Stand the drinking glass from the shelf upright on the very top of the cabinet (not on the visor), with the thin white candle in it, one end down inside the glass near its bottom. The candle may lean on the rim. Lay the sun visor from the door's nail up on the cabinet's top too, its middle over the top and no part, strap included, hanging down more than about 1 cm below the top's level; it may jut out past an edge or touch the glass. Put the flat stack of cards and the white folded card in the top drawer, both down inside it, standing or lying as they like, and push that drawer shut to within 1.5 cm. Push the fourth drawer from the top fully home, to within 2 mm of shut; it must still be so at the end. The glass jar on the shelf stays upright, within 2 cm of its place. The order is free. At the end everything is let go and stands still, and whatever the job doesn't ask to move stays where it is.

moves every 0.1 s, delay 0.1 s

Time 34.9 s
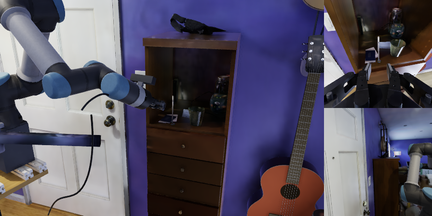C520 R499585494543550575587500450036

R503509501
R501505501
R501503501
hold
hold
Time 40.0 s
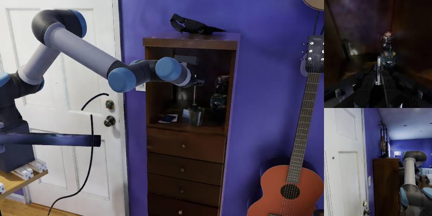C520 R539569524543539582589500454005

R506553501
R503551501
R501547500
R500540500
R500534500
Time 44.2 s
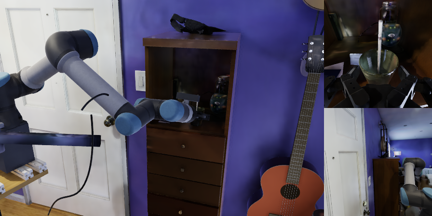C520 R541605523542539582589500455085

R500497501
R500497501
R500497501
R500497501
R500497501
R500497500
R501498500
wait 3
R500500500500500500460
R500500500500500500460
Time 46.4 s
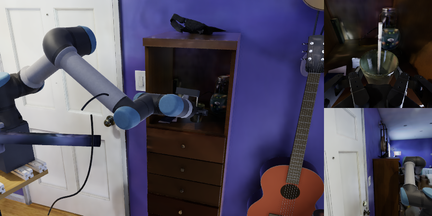C520 R540599522542539582589501454065

R469471449500508500490
R461470436500510500490
R455466429500512499490
R452463425500513499490
R454456431499513499490
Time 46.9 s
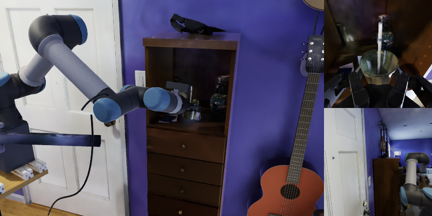C520 R531589507549539578585501447065

R456451438499512500490
R461442451499511500490
R465435461500510500490
R469422474500510500490
R472412484500510500490
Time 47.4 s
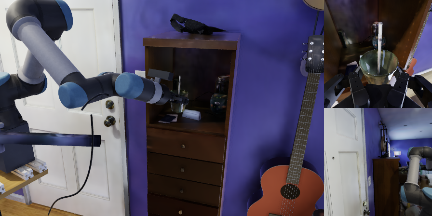C520 R518574490558539571578500437065

R475399493500510500490
R476390499500509500490
R477384503500509500490
R477381505500509500490
R477382506500509500490
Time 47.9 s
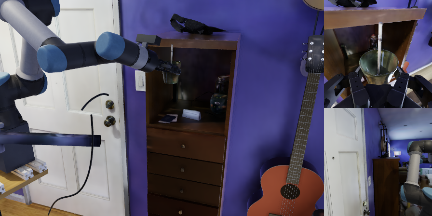C520 R511543488565539566571500430065

R478383506500509500490
R481395508500509500490
R484407509500508500490
R490425515500506500490
R496440520500505500490
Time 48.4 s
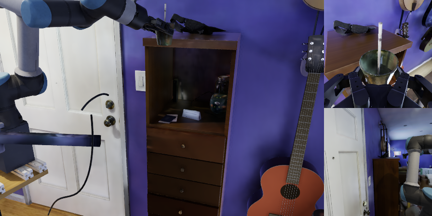C520 R505510491570539560565500424065

R504456530500504500490
R510468538
R519482552
R526492564
R531500573
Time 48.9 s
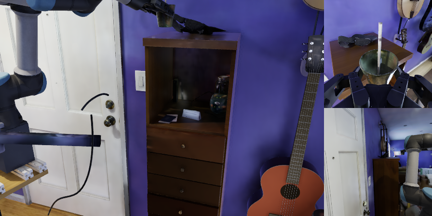C520 R506498499572539557562500421065

R535506579
R532509571
R529510563
R522515547
R517519534
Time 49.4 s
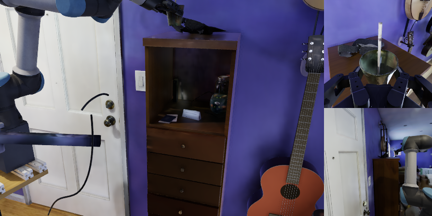C520 R517498522573539557562500421065

R511527520
R507533511
R504533505
R503531502
R502524500
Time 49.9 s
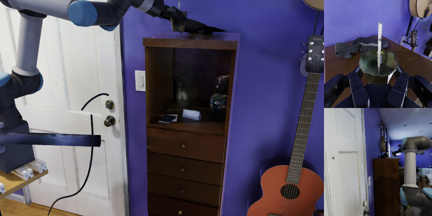C520 R520503529573539557562500421065

R502517500
R502512499
R501508499
R501507499
R501506499
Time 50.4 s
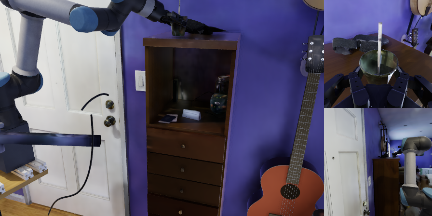C520 R520508529573539557562500421065

R501505499
R501504499
R501502499
hold
hold
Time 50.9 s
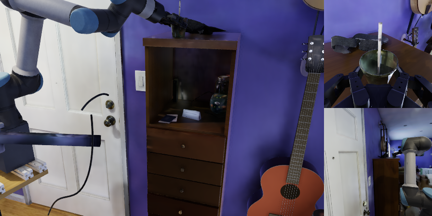C520 R520509529573539557561500421065

hold
R500500500500500500521
R500500500500500500521
R490498491500500500521
R480495483500500500521
R466492471500500501514
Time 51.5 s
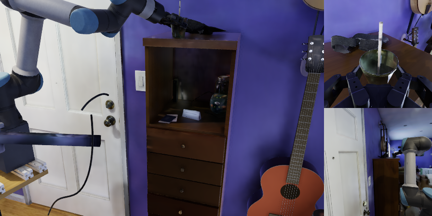C520 R520509528573539557561500421078

R454488461
R449493453499499501500
R448499448498498502500
R451513442496496503500
R454525437494494505500
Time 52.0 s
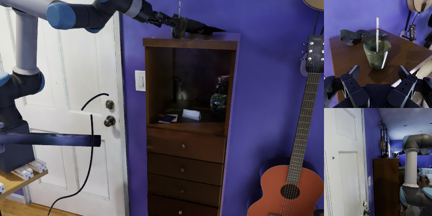C520 R507509517571541557562501422085

R461537438492493503500
R467546442490493502500
R477555452486493497500
R485562461483493493500
R495571473478493488500
